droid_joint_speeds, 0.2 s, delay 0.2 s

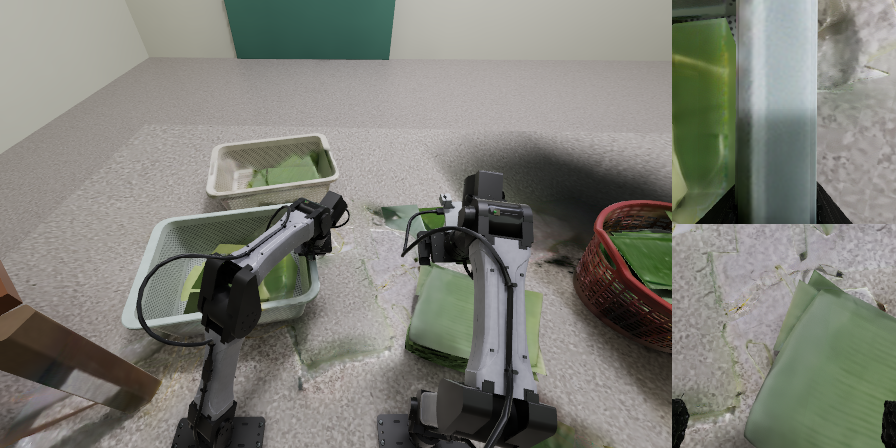R joints -13 78 99 -84 -5 -12, 279 -278 308, 47 -2 -88, -1 -100 1, 94. L joints -32 121 113 -67 -23 -36, 430 39 144, 40 22 -89, 14 -97 -17, 29. Camera -120 -42 820, 69 0 -72, -1 -100 -1

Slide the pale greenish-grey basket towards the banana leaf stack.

[0.00, 0.00, 0.00, 0.00, 0.00, 0.00, 0.00, 0.00, 0.01, 0.01, -0.01, 0.00, 0.00, 1.00]
